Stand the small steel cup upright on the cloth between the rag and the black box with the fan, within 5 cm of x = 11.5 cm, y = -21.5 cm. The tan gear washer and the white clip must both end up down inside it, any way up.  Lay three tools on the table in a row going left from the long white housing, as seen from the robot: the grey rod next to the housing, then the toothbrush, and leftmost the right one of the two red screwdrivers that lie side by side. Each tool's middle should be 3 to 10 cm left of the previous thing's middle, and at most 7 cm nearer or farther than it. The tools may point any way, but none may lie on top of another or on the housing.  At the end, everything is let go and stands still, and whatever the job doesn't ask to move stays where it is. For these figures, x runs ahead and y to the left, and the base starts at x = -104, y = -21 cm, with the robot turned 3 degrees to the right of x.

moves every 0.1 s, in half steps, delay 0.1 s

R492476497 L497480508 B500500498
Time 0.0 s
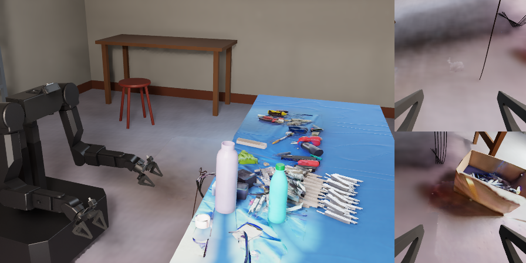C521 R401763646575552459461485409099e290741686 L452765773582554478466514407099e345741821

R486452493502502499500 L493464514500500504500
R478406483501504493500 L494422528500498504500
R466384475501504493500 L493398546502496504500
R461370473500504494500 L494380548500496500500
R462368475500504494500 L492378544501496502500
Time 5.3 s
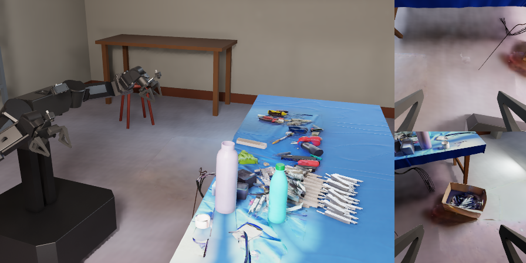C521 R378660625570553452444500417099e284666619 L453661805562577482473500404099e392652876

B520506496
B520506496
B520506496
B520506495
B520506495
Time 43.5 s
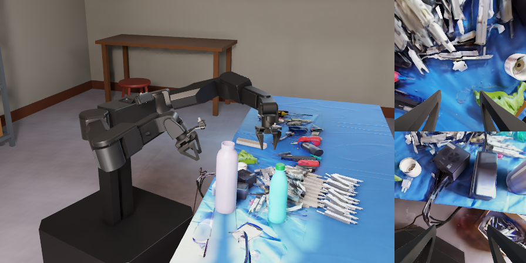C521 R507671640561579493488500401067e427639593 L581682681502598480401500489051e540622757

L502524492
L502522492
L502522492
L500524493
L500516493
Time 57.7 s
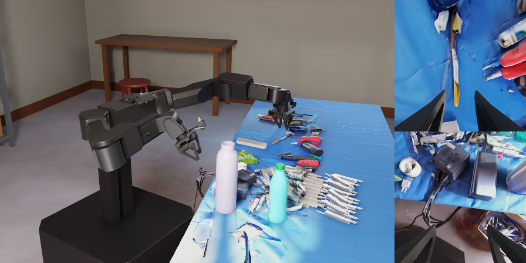C521 R507671640561579493488500401067e426639593 L612686762512599511572499430038e540627779

L500506510
L500504507
L499504506
L501502504
L501502504
L501502504
hold
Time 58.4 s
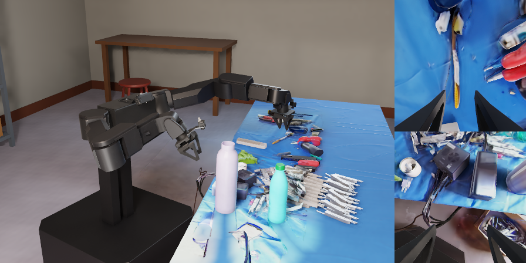C521 R507671640561579493488500401067e426639593 L612687762512599511572499431038e540628779

hold
L502518510501498502500
L506532520501496502500
L508544522
L506538515499496498500
L506528508
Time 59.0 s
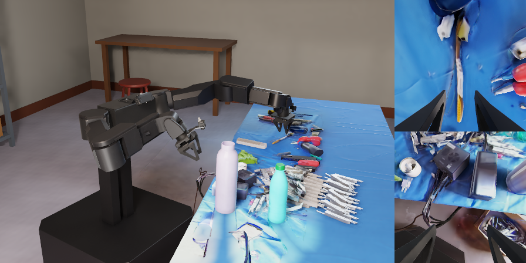C521 R507671640561579493488500401067e426639593 L613694766511598514573501432038e541631779

L505524504
L504516502
L503512501
L502510499
L501512497
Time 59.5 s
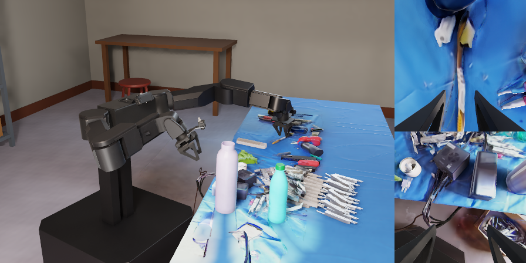C521 R507671640561579493488500401067e426639593 L614699767511598514574501432038e542635780

L501514497
L501514497e501522509
L501510497e501518509
L499506496493498500500
L501498497
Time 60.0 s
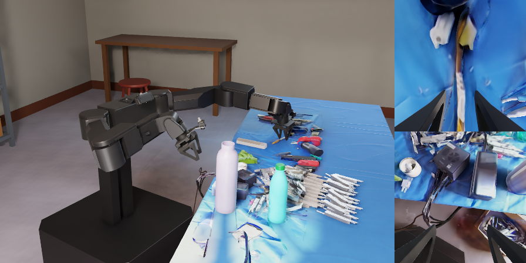C521 R507671640561579493488500401067e426639593 L614702767512598514574501432038e542638781

L499498496
hold
L501498497
hold
L501500497500500500462
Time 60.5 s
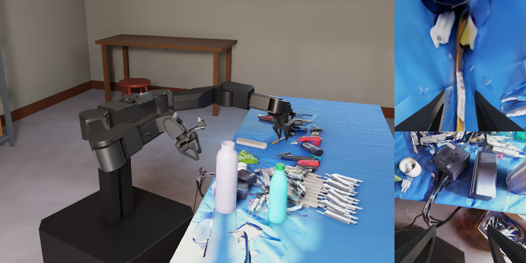C521 R507671640561579493488500401067e426639593 L614702767512599512574500433038e542638781

L501500497500500500462
L501500497500500500476
L501500497500500500491
L501500497500500500491
L502500499500500500491
L501478497
L502454499
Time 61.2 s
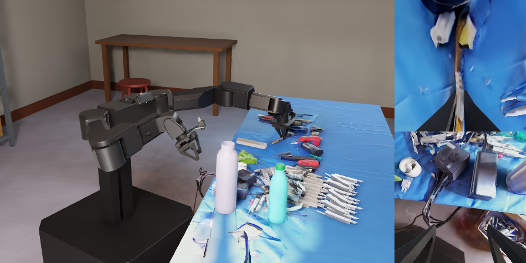C521 R507671640561579493488500401067e426639593 L614702767511599512574500433010e542637782

L495428503502512499491
L490412507502522496491
L476436507502534496491
L466470518503538498491
L459496518503540501491
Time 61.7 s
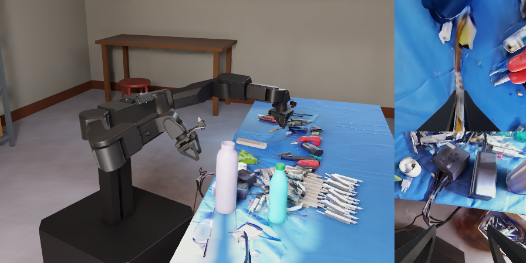C521 R507671640561579493487500401067e426639593 L611687767514599509563498422010e538629788

L459500514503540501491
L461494507502540499491
L461496507502540499491
L461500510501540502491
L460500513501538502491
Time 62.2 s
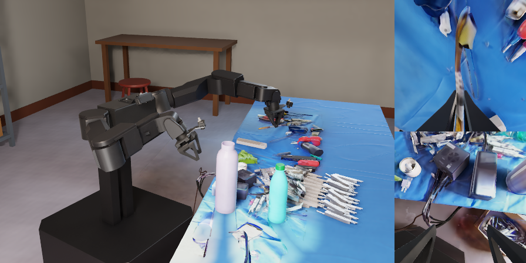C521 R507671640561579493487500401067e426639593 L603687770516599505533499406010e531628803

L463500513502538499491
L462500512500538500491
L459502511500538500491
L460500513500538500491
L460502513500538500491
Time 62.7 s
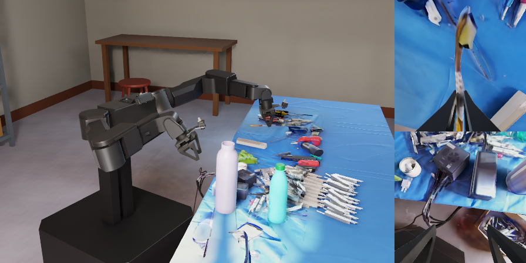C521 R507671640561579493487500401067e426639593 L595687773517599499499499400010e524631816

L463500513502536499491
L462504512500536500491
L461504510500538500491
L463514513500538500491
L462520512499536498491
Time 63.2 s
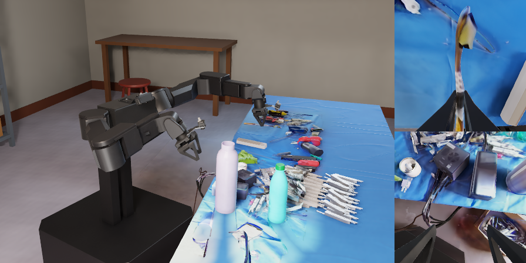C521 R507671640561579493487500401067e426639593 L586688775516599494466500406010e516635825

L471534511500526500491
L479542505500516500491
L485544503501512502491
L482542505502510503491
L486538507
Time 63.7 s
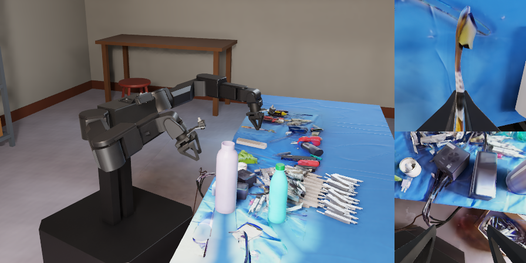C521 R507671640561579493487500401067e426639593 L582694776516598490449499414010e512638830

L489532505
L491530501
L491528501
L491528501
L491526501
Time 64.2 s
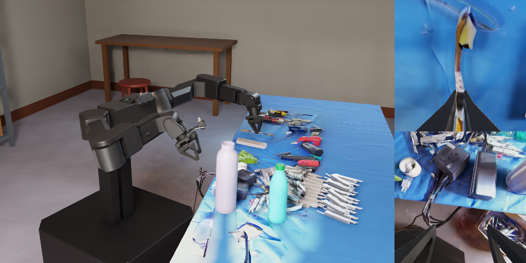C521 R507671640561579493487500401067e426639593 L582699777516598490449499414010e512639830

L491524501
L491518501
L491514501
L493512500
L493510500
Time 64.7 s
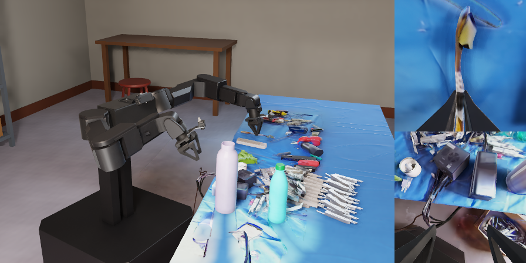C521 R507671640561579493487500401067e426639593 L582701777516598490449500414010e512639830

L493510500
L494508499
L494506499
L496504501
L496504501
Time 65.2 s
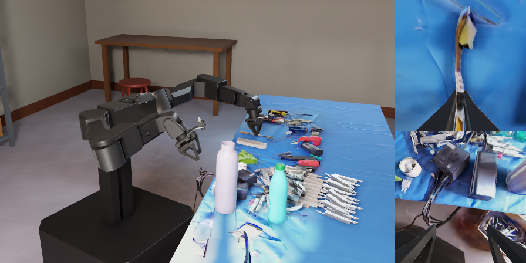C521 R507671640561579493487500401067e426639593 L581702777516598490448500414010e512639830

L498504501
L498504501
L498504501
L498504501
L498504501
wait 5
L499502503501500502522
L499502503501500502522
L503500501500500500519
L499500496500500500505
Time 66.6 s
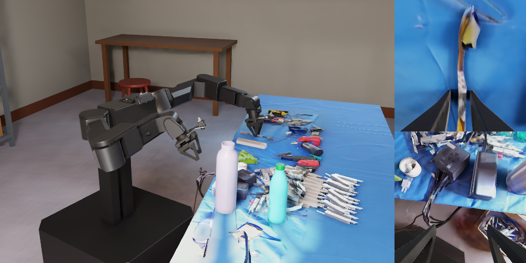C521 R507671640561579493488500401067e427639593 L581702778515598491449500414027e512639830

hold
L499500496
L499500496
L499476496
L499454496500496500500
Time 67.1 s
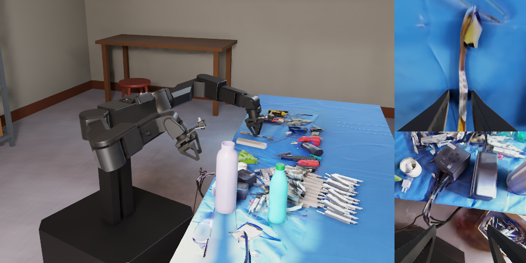C521 R507671640561579493488500401067e427639593 L581702778515599491449500414029e512639830

L511424478497482495500
L525398459494470487500
L533412428494476485500
L540438402495486486500
L537460402498486489500
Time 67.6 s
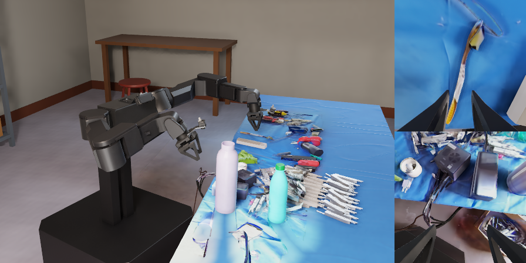C521 R508671641561579493488500401067e427639593 L582692774515599494470499405030e515637827

L537472412499484491500e556476433
L535478413499482491500e553482429
L537478409497482492500
L530472434497492492500
L532472434497490492505
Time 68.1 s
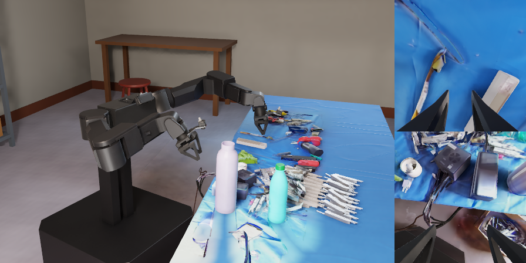C521 R508671641561579493488500401067e427639593 L587691756518598498485501401030e527631812

L536476432497480492505
L540478410499480491500
L528472425497492492500
L529474432495490493500
L533478431495480493500
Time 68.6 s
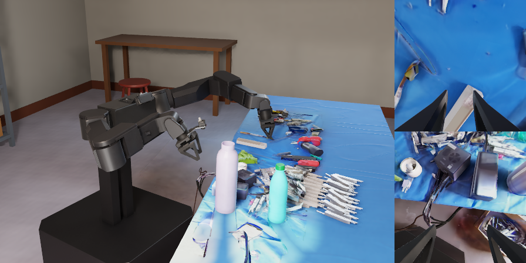C521 R507671640561579493488500401067e427639593 L592690744521598502500502400034e535628797

L537480409495480493500
L525476420495492493500
L527474433495490493500
L528478442495484493500
L527480430495486493500
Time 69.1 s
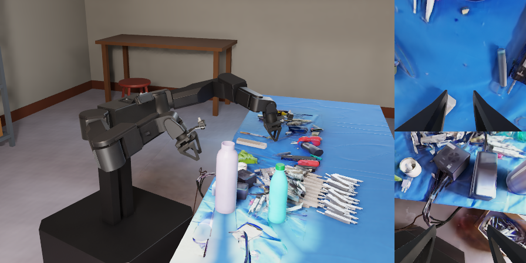C521 R507671640561579493488500401067e427639593 L598690732522597506515502401034e540628783

L519480426494490495500
L517478444495492496500
L517480457495492496500
L514480461495492496500
L510484459495496496500
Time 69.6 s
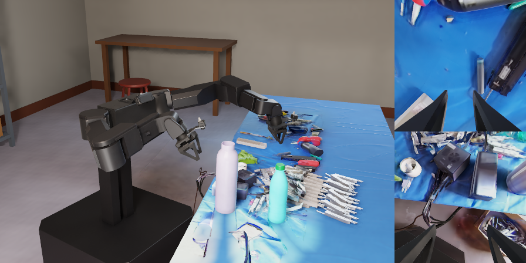C521 R507671640561579493488500401067e427639593 L601690724523597508524502403034e542629771

L508482458495498496500
L507480461493496497500
L509480460493496497500
L509482460495496496500
L505484465
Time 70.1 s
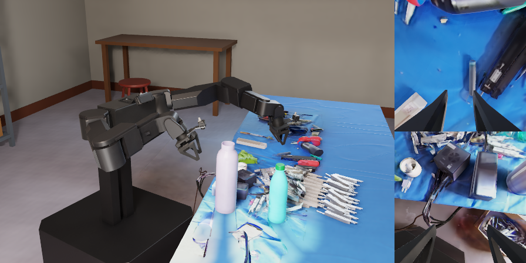C521 R507671640561579493488500401067e427639593 L603689720523597509529502404034e543629766

L501482470494502499500
L503482476494502499500
L502482479495500496500
L502482479495500496500
L501482477494502499500
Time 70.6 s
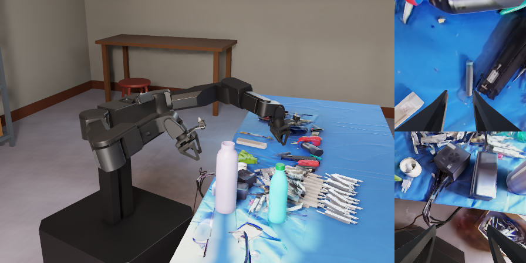C521 R507671640561579493488500401067e427639593 L603689719523597509530502405034e543629764

L501486480
L501488487
L501492494
L502494499
L502494499
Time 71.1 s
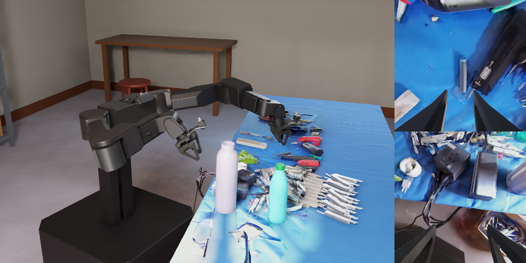C521 R507671640561579493488500401067e427639593 L603688717524597508529501404034e543629763

L502494499
L502496499
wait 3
L510514500
L519530504
L522546507
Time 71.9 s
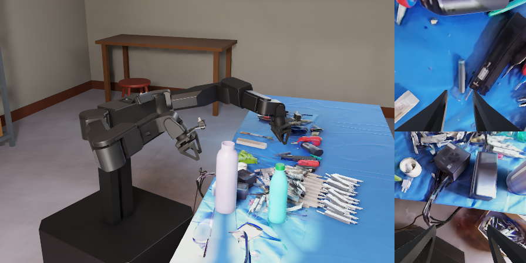C521 R507671640561579493488500401067e427639593 L605687716525597506528499404034e543629763

L517560510503496501500
L511554509
L508540504
L507530503
L502528503
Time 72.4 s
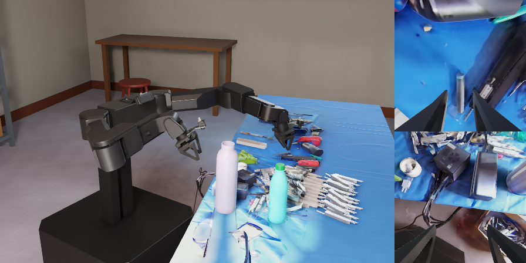C521 R507671640561579493488500401067e427639593 L609695717526596507530499405034e544635761

L498530504
L497532502
L495534503
L495532503
L495528503
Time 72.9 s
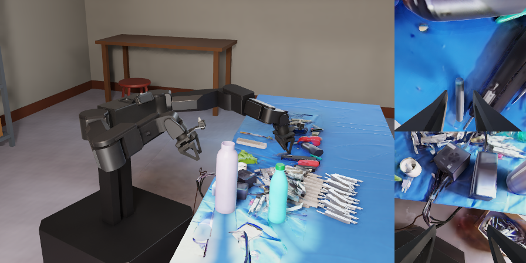C521 R507671640561579493488500401067e427639593 L609699717526596507530499405034e545637761

L495522503
L495518503
L496516505
L496516505
L496516505
L498514504
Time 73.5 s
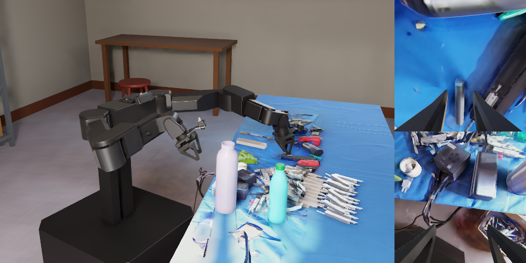C521 R507671640561579493488500401067e427639593 L609700717526596507530499405034e545638761

L499508503
hold
hold
hold
L501502502500500500466
L499502503500500500466
